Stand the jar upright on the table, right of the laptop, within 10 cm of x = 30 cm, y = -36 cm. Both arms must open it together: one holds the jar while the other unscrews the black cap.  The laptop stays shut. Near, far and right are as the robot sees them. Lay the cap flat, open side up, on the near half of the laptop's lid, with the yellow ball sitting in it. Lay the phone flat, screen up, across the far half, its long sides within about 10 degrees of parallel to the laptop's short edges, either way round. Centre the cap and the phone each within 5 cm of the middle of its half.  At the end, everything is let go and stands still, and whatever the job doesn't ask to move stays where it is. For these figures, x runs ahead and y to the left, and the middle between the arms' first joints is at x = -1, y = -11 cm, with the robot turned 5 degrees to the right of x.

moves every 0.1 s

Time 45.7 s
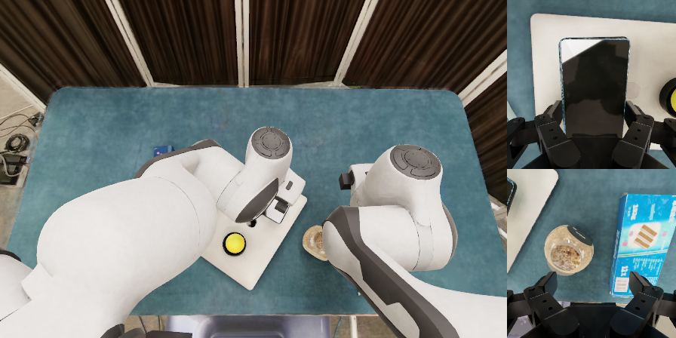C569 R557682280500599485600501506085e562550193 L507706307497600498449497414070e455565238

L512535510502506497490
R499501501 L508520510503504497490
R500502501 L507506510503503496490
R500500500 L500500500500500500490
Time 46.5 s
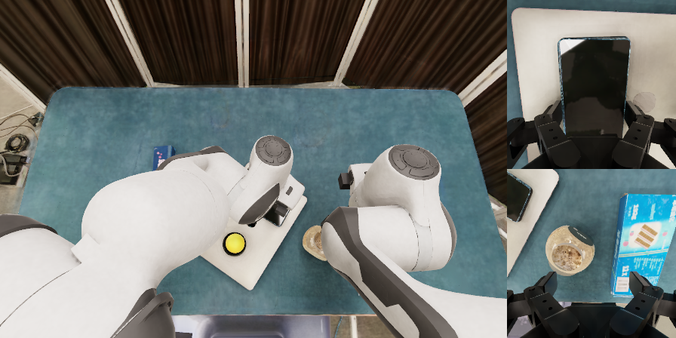C569 R557682280500599485600501505085e562550193 L508714308497600497447496416070e459570244

L500500500500500500515
L500500500500500500515
L501499500500500500511
L503496502
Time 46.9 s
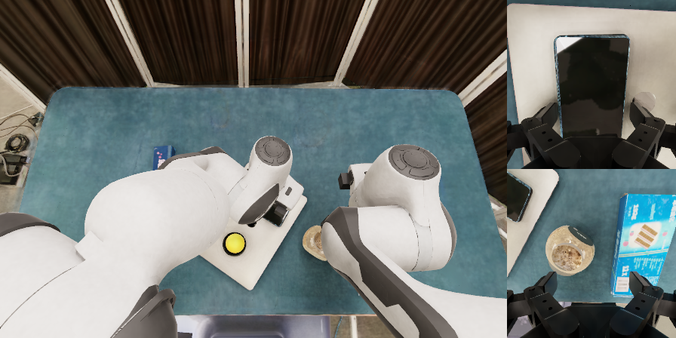C569 R557682280500599485600501505085e562550193 L507715307496600496447494415085e459571244

L503495501
L503495501
L503495501
L502495501
L502496500
L501496500
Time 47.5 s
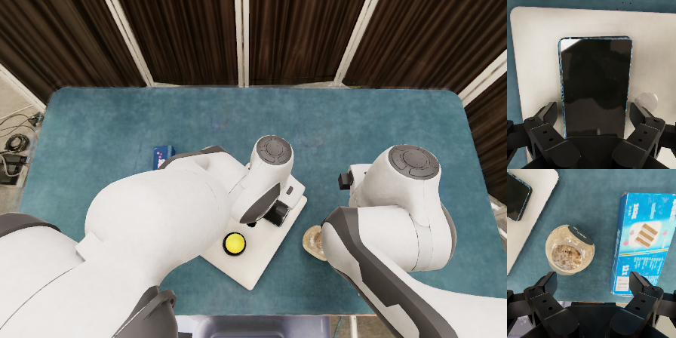C569 R557682279500599484600501505085e562550193 L508715308496600497447495416085e459571244

L500497499
L499497499
L498491499
L499484499
L499468499
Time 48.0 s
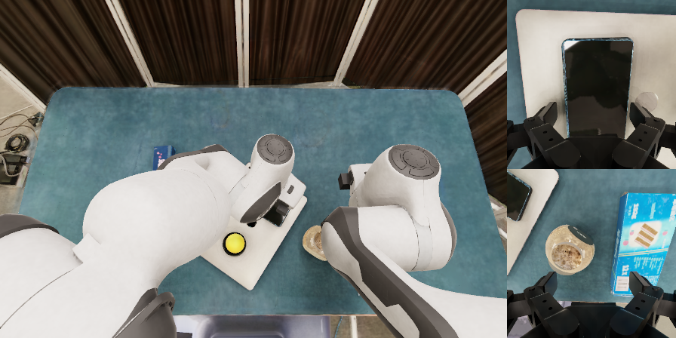C569 R557682280500599484600501505085e562550193 L508713308497600497447496416085e459570243

L499454499
L500444498
L501439497
L501449495
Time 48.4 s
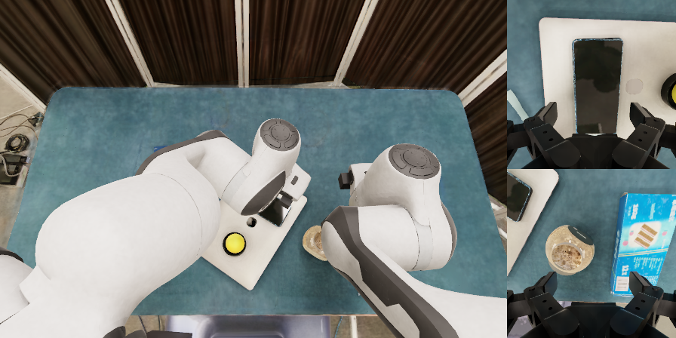C569 R557682280500599484600501505085e562550193 L508698310495600499446496416085e455564236

L501462494
L501480494498499498500
L501494493497499498500
L501501493497500498500
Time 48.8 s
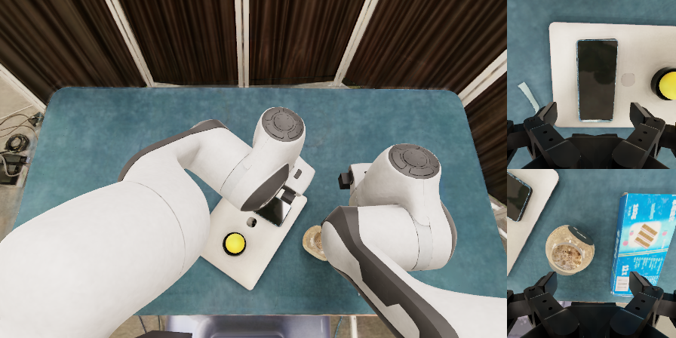C569 R557682280500599484600501505085e562550193 L508690310495600500447497416085e453561232

L501503493497500498500
L502503493497500498500
L501503493497500498500
L501503494497500498500
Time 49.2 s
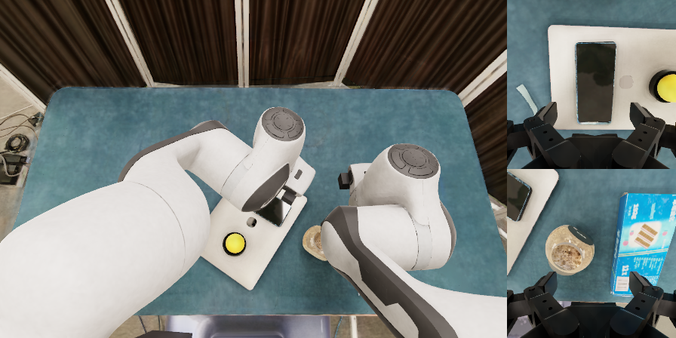C569 R557682280500599484600501505085e562550193 L509690309496600498447496415085e452561232

L499503496
L499502498
L499502499
hold
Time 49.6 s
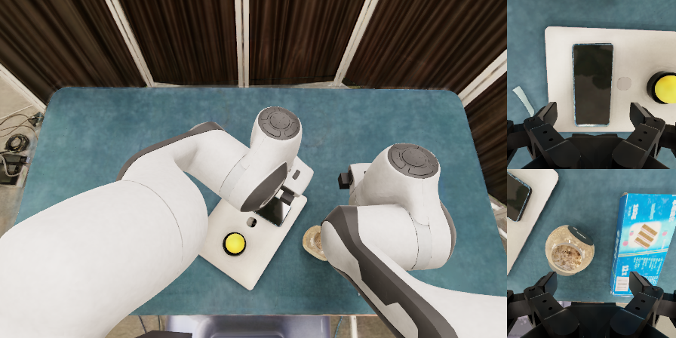C569 R557682280500599484600500505085e562550193 L508690308496600497447495415085e452561232

hold
hold
hold
hold
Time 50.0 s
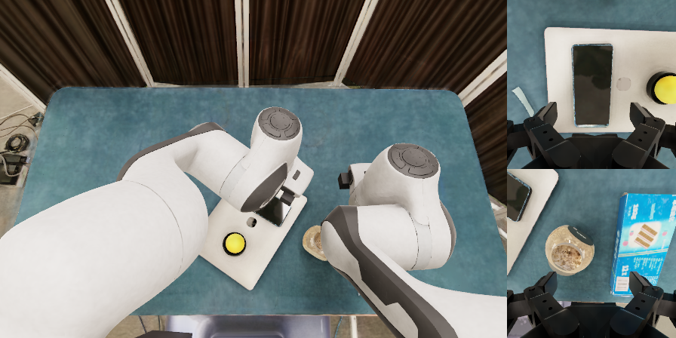C569 R557682280500599484600500505085e562550193 L509690308496600496447495416085e452561232

hold
hold
hold
hold
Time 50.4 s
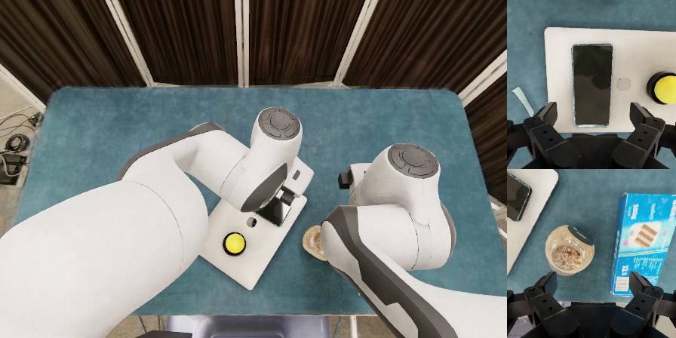C569 R557682280500599484600500505085e562550193 L509690308496600496447495416085e452561232

hold
hold
hold
hold
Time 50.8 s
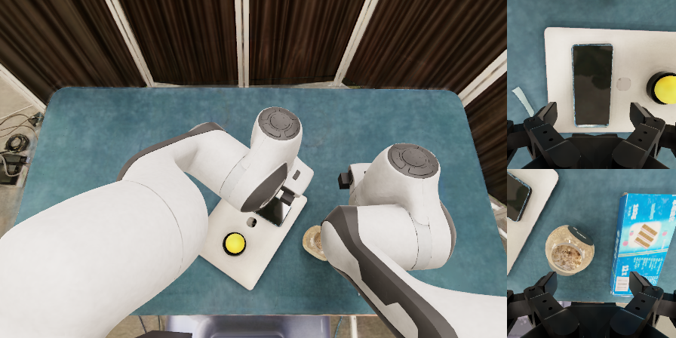C569 R557682280500599484600500505085e562550193 L509690308496600496447495416085e452561232

done
